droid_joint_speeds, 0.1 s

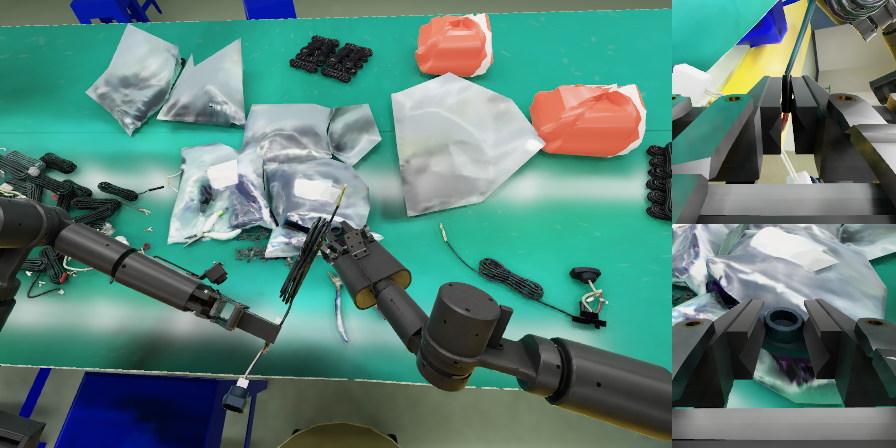R joints -29 87 7 -80 9 54 65, 594 12 89, 76 41 -50, 47 -88 0, 26. L joints -123 -78 114 -85 -97 92 -12, 375 97 194, -32 -90 -29, -24 -22 94, 6. Camera 297 -23 635, 50 6 -86, 4 -100 -4

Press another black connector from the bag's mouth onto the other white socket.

[-0.04, 0.07, 0.00, 0.08, -0.07, 0.01, 0.03, 1.00, 0.00, 0.00, 0.00, 0.00, 0.00, 0.00, 0.00, 1.00]
